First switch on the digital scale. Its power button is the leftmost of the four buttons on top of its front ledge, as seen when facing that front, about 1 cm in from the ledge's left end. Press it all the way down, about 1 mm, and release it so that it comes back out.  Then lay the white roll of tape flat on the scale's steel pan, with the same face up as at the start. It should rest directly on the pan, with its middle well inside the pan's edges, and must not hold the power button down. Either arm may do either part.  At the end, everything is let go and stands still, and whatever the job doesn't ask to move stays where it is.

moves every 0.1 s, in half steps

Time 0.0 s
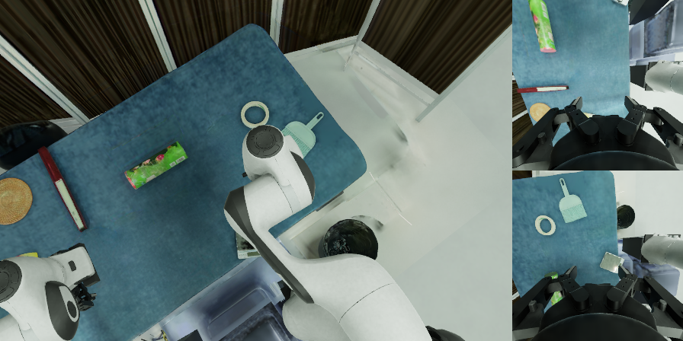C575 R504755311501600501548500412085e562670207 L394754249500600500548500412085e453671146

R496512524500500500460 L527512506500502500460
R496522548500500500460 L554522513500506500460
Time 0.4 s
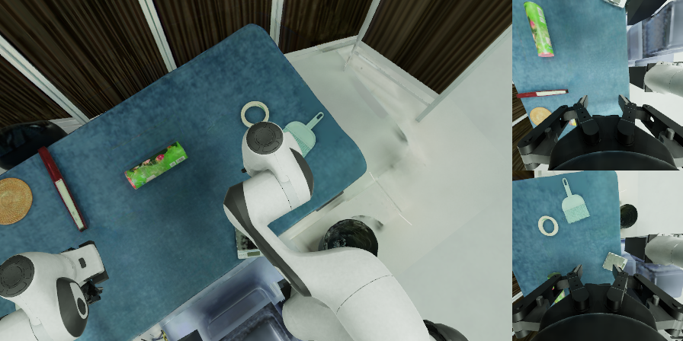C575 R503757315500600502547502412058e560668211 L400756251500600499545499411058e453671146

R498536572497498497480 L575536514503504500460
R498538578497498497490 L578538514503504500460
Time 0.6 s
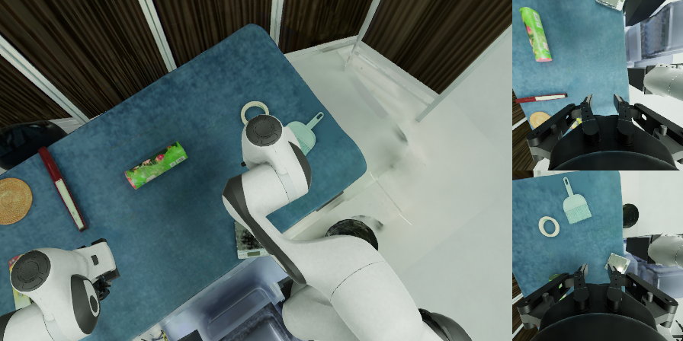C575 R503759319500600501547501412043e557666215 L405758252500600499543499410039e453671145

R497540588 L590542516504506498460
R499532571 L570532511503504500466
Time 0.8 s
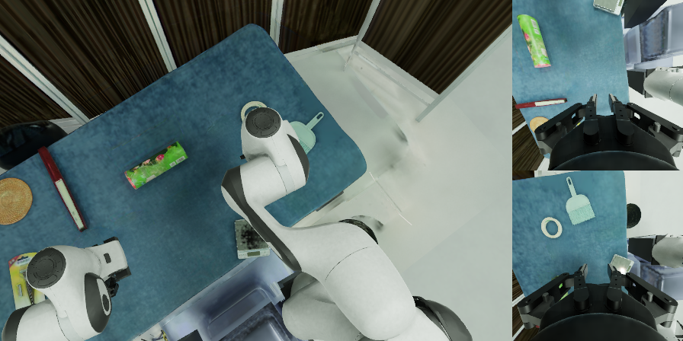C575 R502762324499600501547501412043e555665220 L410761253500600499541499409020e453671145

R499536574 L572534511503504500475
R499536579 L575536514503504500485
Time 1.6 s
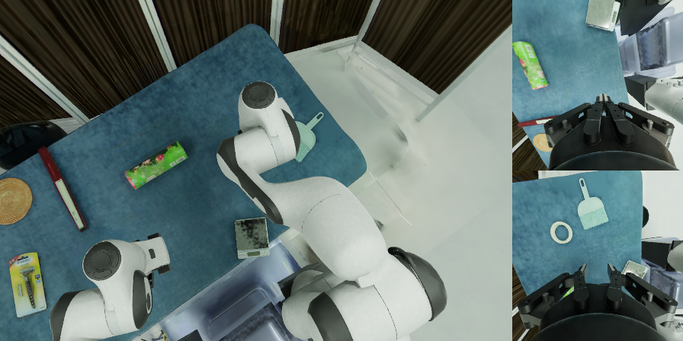C575 R500770342500600500547501412043e545662240 L431768258499600500535500406001e451671144

R499538576 L571542515500504497499
R496540579 L574544518500504497499
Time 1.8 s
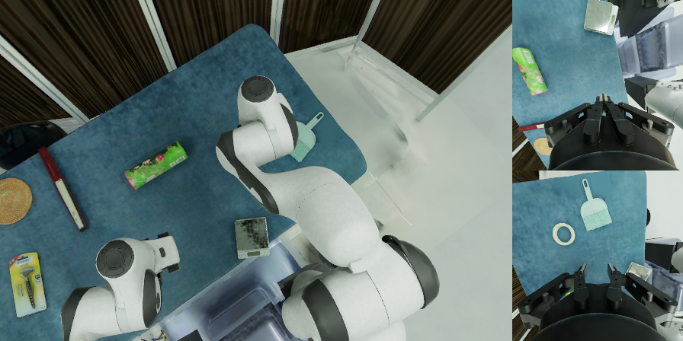C575 R500772346500600500547500412043e543663244 L435770259499600500533500406001e450670145

R497542588 L587548519500506497499
R499534571 L570540514
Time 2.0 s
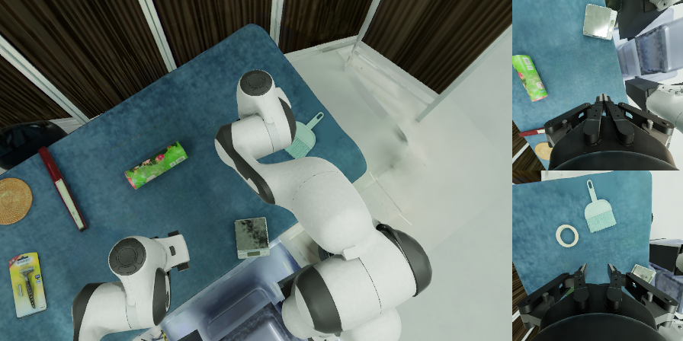C575 R500774351500600501547500412043e541663249 L441773260499600501531501405001e449669147

R496538574 L572542514499504499499
R495540578 L575542517499504499499
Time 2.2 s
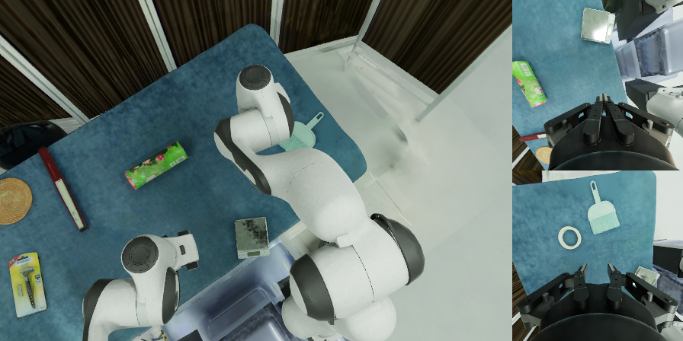C575 R499776355501600500547500412043e539664254 L445775261499600500529501404001e449668149

R492542586 L588546520500504497499
R495536569 L573536517
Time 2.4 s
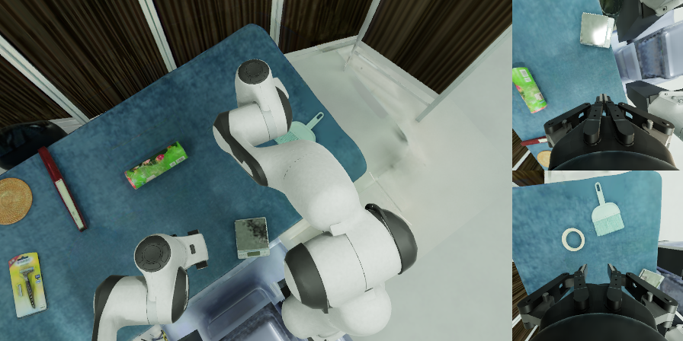C575 R499778360501600501547500412043e537665258 L451778262499600501528501404001e448668151

R493540574 L575536519498504496499
R492542578 L580536521497504497499
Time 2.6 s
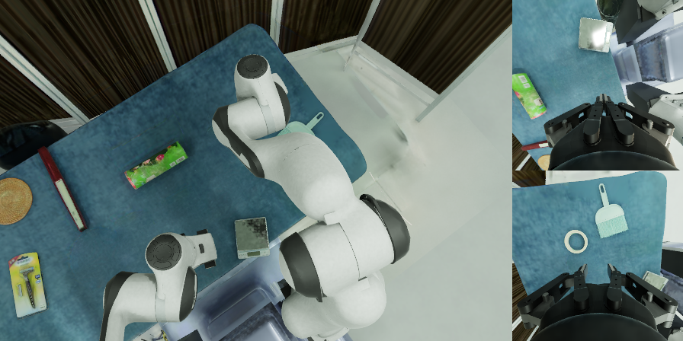C575 R499780364502600501547500412043e535667262 L455780263499600501526501403001e448667154

R489544587 L593542525497504497499
R492536570 L575534519
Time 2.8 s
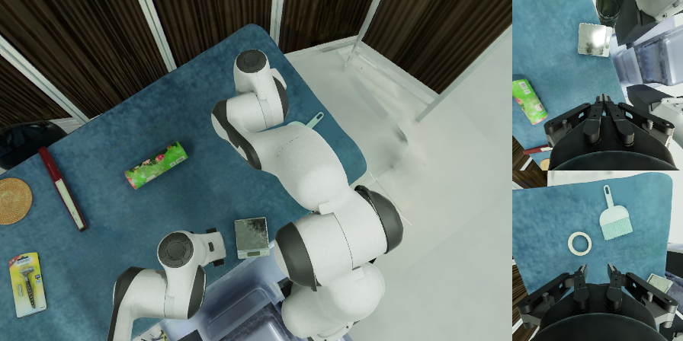C575 R499783369502600501547500412043e533669267 L460782264498600501524502403001e448666158

R489540572 L580538521497504494499
R488542577 L584540522497504494499
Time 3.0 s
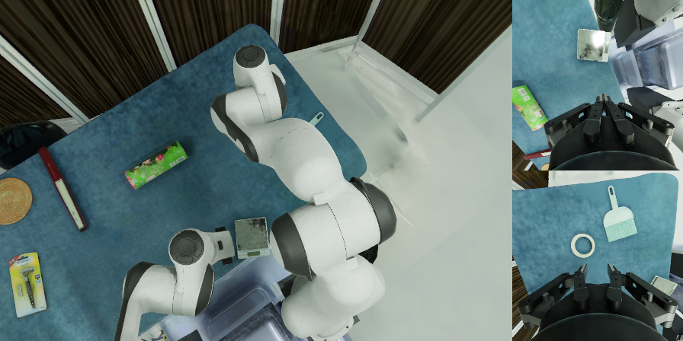C575 R498785373502600501547499412043e532671271 L465784265498600501523501403001e448665161

R487544587 L594544523498506496499
R489536570 L577536518
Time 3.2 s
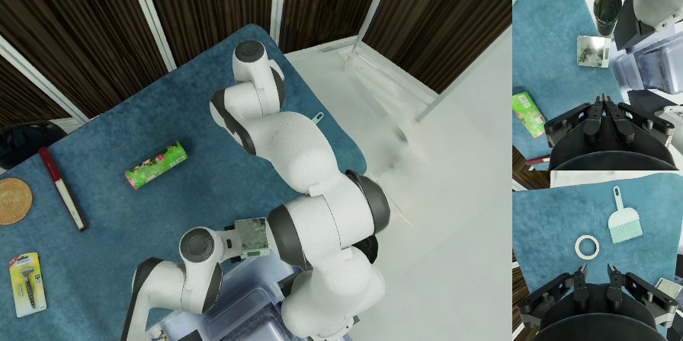C575 R498787378502600501547500412043e530673275 L471786267499600501521501402001e448664166

R491542574 L575544517497504497499
R489544575 L574550518497504497499
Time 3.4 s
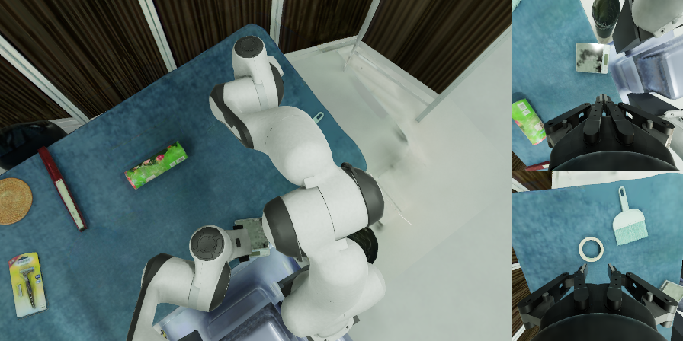C575 R497789383502600501547500412043e529676279 L476788267499600501519501402001e448664170

R489548584 L581558519499506499499
R488562582497498506500 L572578514497506500499
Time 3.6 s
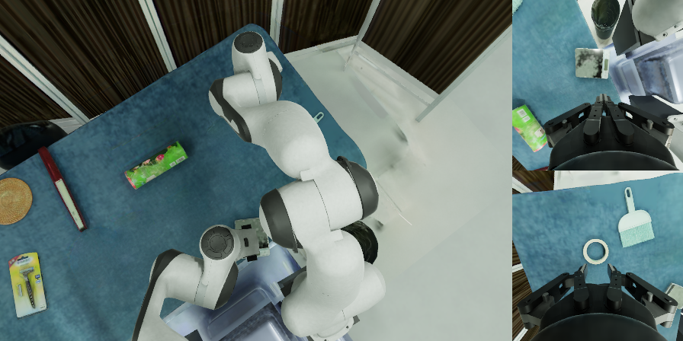C575 R497792388502600501547500412043e527679283 L481792268499600502517502402001e448663175

R489574578496498504500 L558592508496508499499
R490578568 L541600503494506497499
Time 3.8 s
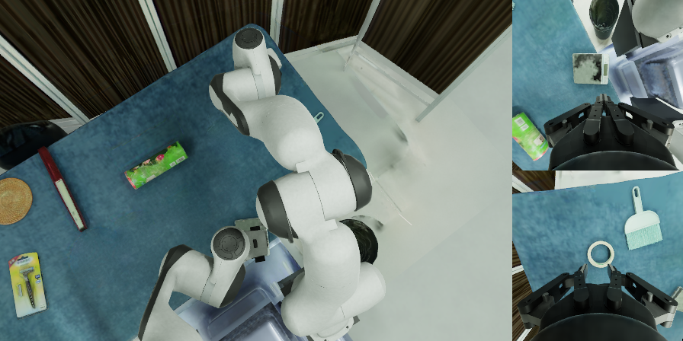C575 R497796392502600501547500412043e526683288 L485797268498600502514502401001e448663182

R490562551 L527580504496504496499
R490556537 L514572502496502496499
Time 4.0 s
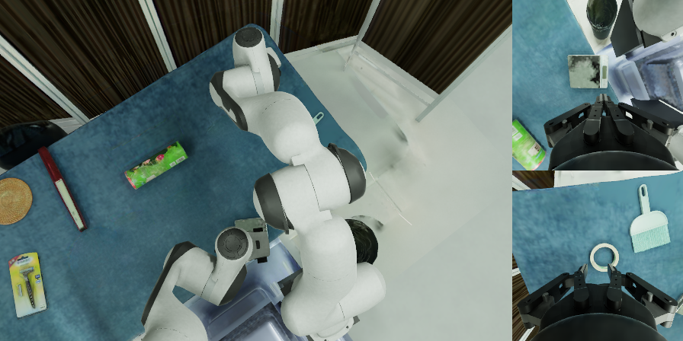C575 R497801396502600500547499412043e525686292 L486803268499600501513501401001e447664189

R489550526 L510560501
R489544520 L506554500499502499499
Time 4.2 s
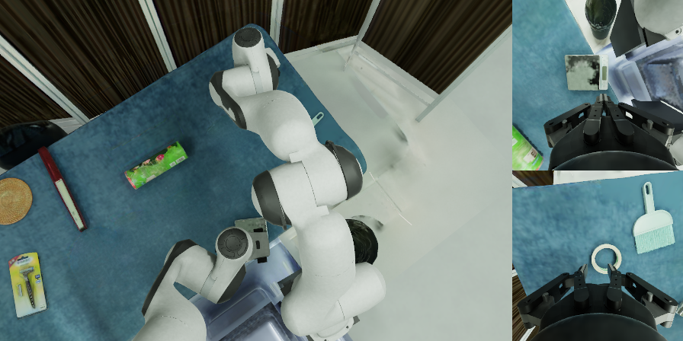C575 R496804397502600499547498412043e524689294 L486807268499600500512500401001e446665194

R490542516 L504550498
R492538514 L503544497
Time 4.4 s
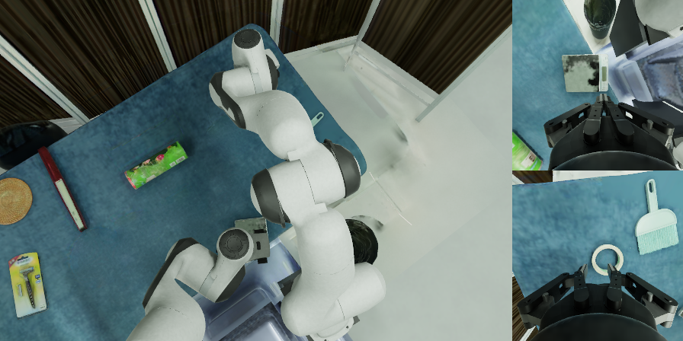C575 R496806397502600499547498412043e524690295 L487810268499600500511500401001e445665197

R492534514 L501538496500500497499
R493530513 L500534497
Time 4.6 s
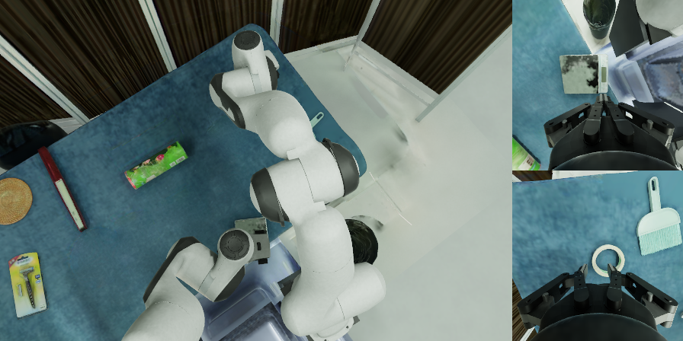C575 R496808397503600499547498412043e523691296 L487812268499600500510500401001e445666200

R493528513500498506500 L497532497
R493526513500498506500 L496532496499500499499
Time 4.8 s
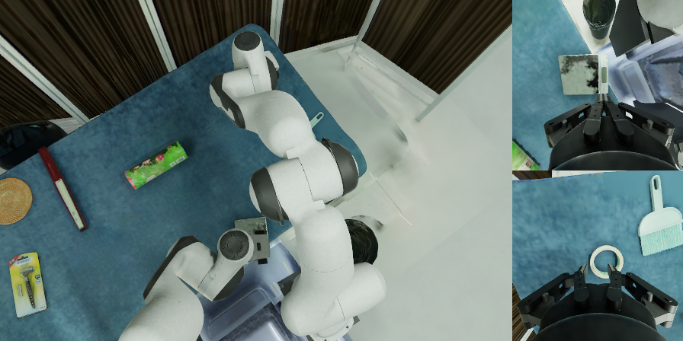C575 R496809398502600499548498412043e523692296 L487813268499600500510500401001e444667201

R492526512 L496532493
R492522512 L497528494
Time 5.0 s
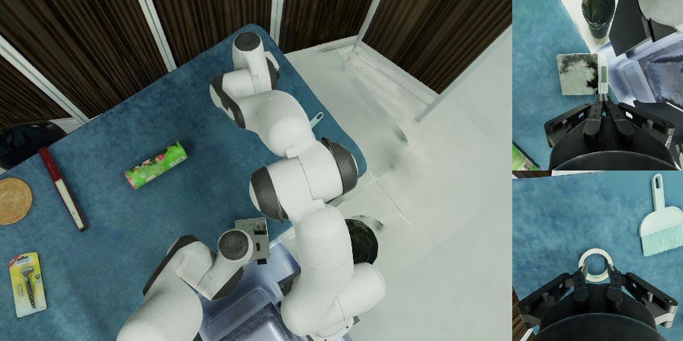C575 R496810398502600499548498412043e523692297 L486814268499600500510500400001e444667203

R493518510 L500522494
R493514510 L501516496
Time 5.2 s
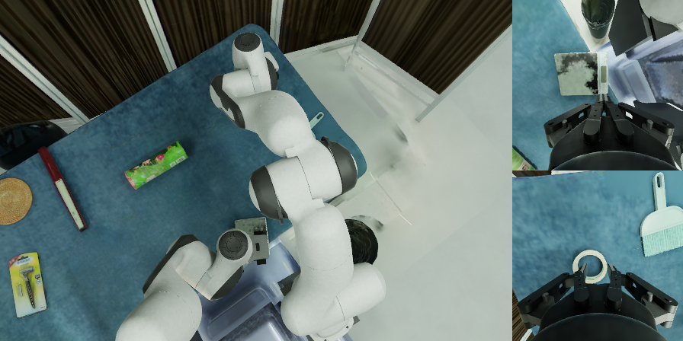C575 R496811398502600499548498412043e523693297 L486815267499600500510500400001e443667204

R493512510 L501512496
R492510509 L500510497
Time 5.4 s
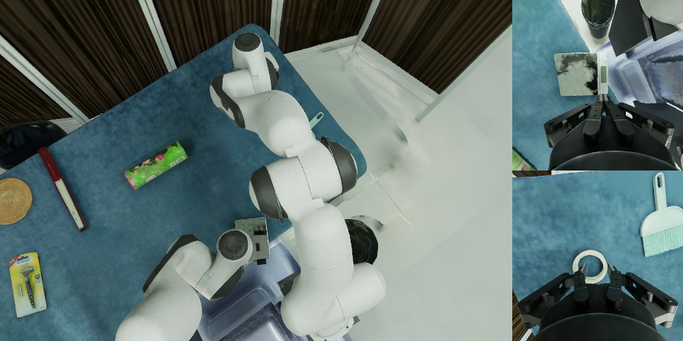C575 R496811398502600499548498412043e523693297 L486816267500600500510500400001e443668205

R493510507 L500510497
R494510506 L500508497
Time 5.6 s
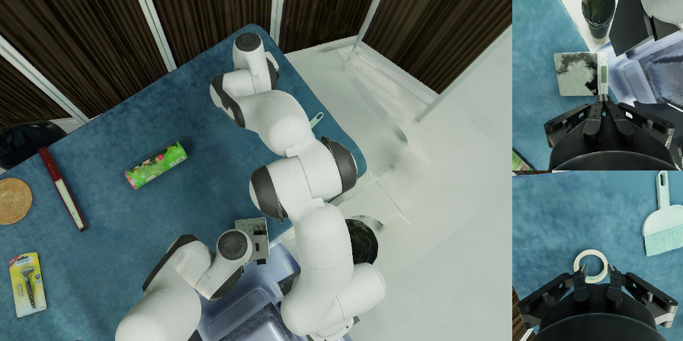C575 R496812399501600499548499412043e523693297 L486816267500600500510500401001e443668205

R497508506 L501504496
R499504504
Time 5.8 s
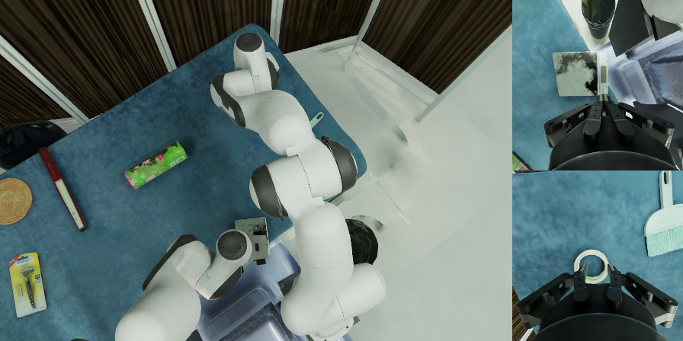C575 R495812399500600499548499412043e523694298 L486817267500600499510499401001e443668206

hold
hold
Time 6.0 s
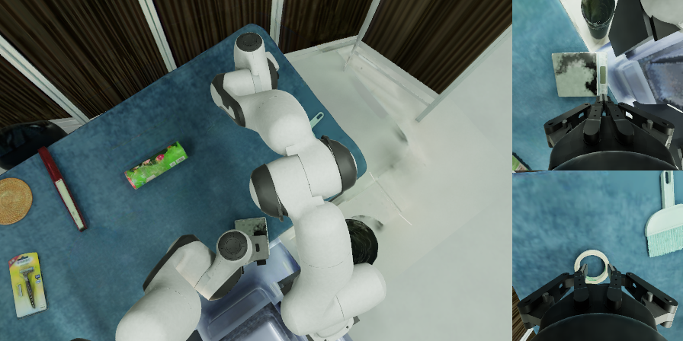C575 R495813399500600499548499412043e523694298 L487817267500600499510499401001e443668206

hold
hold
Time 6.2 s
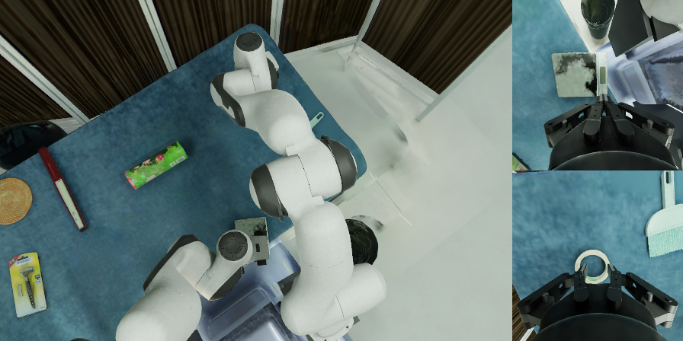C575 R495813399500600499548500412043e523694298 L487817267500600500510500401001e443668206

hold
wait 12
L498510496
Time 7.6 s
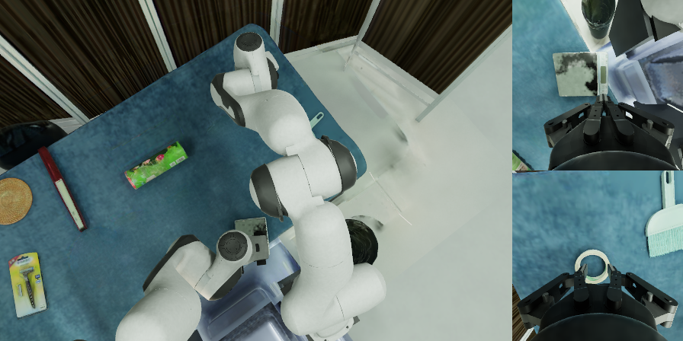C575 R495813399500600500548500412043e523694298 L486817267500600500510500401001e443668205

L498516496
L498522496
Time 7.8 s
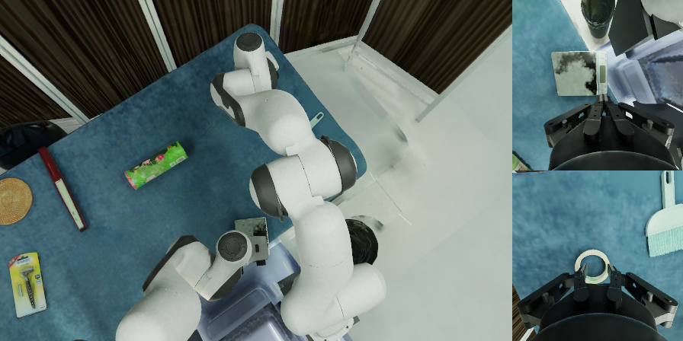C575 R495813399500600500548500412043e523694298 L486817266499600500510500401001e443668206

L501524496
L504528496
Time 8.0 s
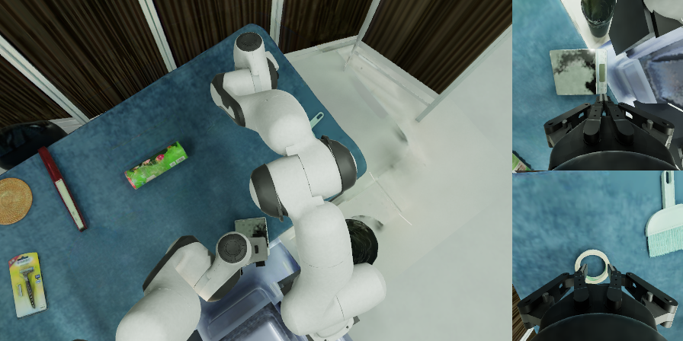C575 R495813399500600500548500412043e523694298 L485818266499600500510500401001e443668206

L506532497
L507532498
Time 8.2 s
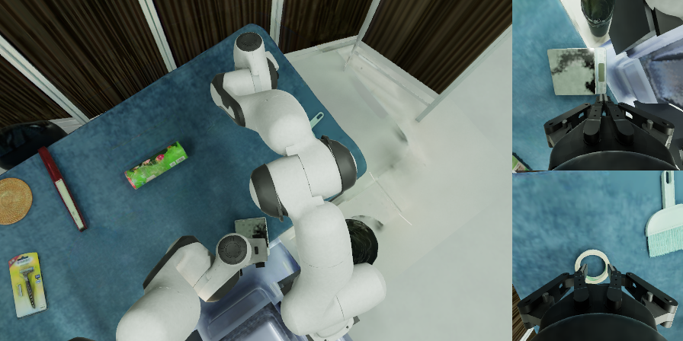C575 R495813399500600500548500412043e523694298 L485819266499600500510501401001e443668207

L508528500
L508522500
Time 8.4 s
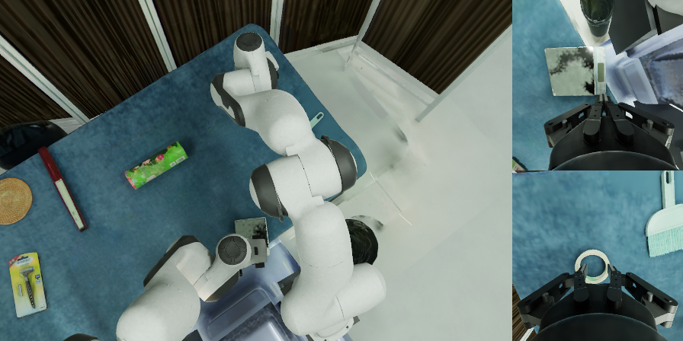C575 R495813399500600499548500412043e523694298 L485820265499600500510500401001e443669208

L509516503
L509514503
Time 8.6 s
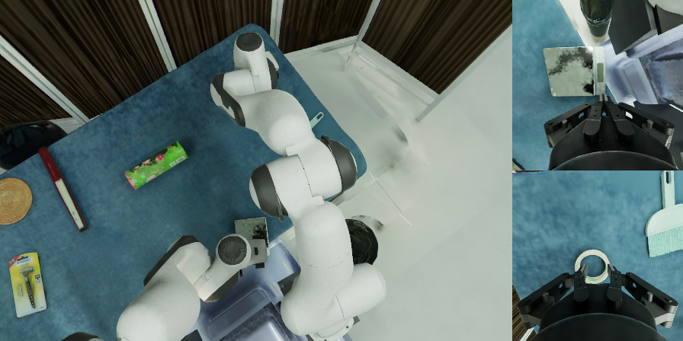C575 R495813399500600499548500412043e523694298 L485821265499600500510500401001e443669208

L507512504
L507512504
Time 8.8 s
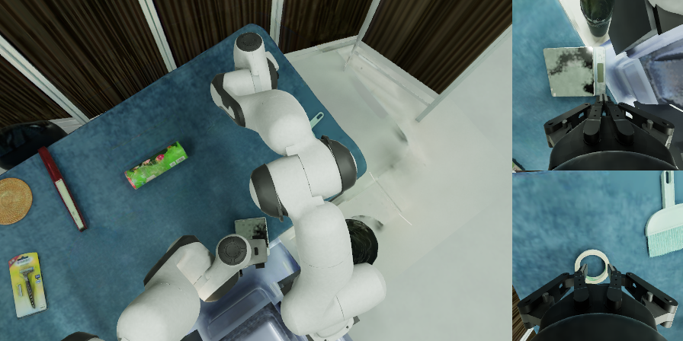C575 R495813399500600499548500412043e523694298 L485821265499600500510500401001e443669209

L507512504
L507510504
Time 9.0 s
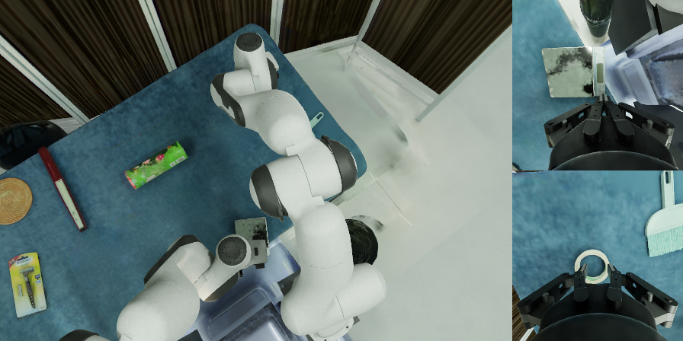C575 R495812399500600499548500412043e523694298 L485822265499600500510500401001e443670210

L506506506
L506502506
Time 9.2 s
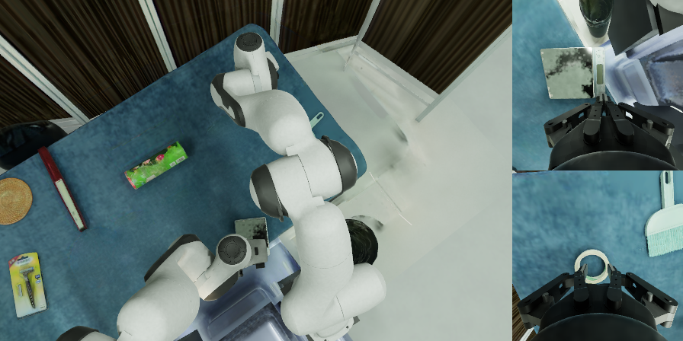C575 R495812399500600499548500412043e523694298 L486822265500600500510500401001e443670211

L503498506
L500498503
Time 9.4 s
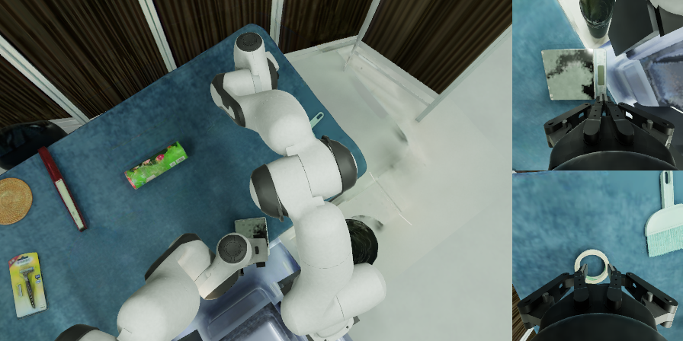C575 R495812399500600499548500412043e523694298 L486822266500600500510500401001e443670212

hold
hold
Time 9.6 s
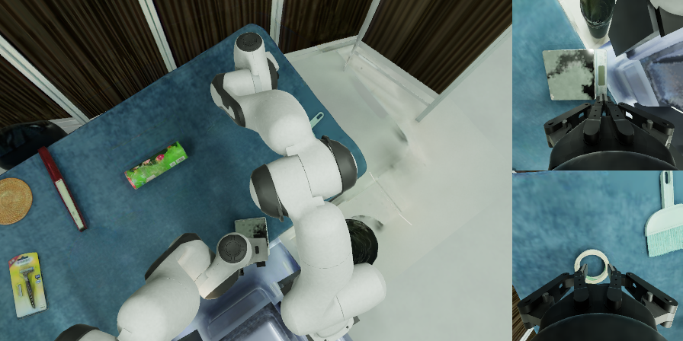C575 R495812399500600499548499412043e523694298 L486822266500600500510500401001e443670212

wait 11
L497502500
L497506503
L499508501
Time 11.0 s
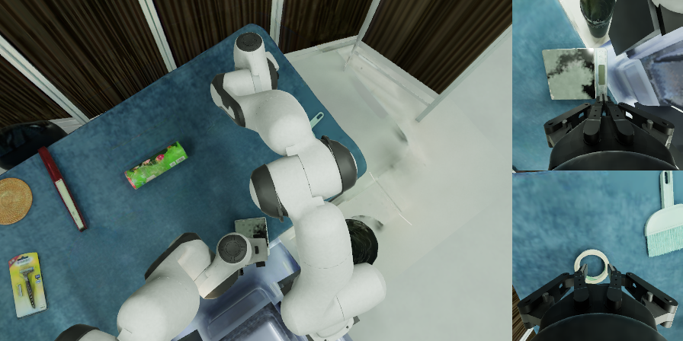C575 R495812399500600499548499412043e523694298 L486823266500600500510500401001e443670212

L501512501
L504514501
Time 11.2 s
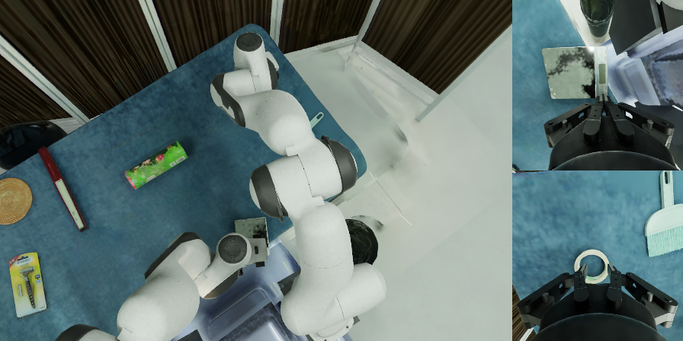C575 R495812399500600499548499412043e523694298 L485823266499600500510500400001e443670212

L506518500
L507520501
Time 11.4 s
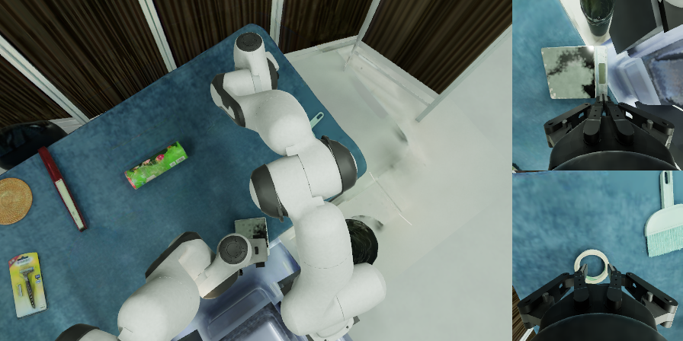C575 R495812399500600499548499412043e523694298 L485823266498600501510501400001e443670212

L507522501
L507522501
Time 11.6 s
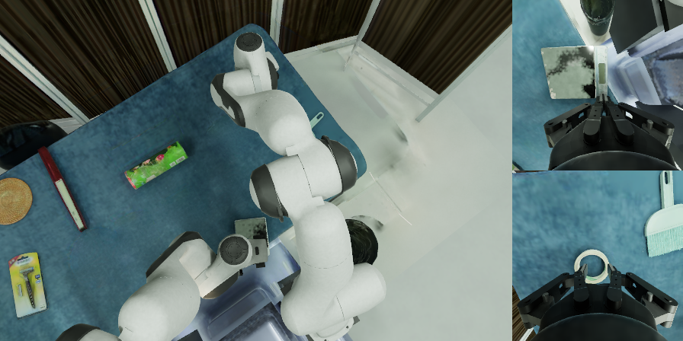C575 R495812399500600499548499412043e523694298 L485823266498600501510501400001e443670212

L507522501
L507522501
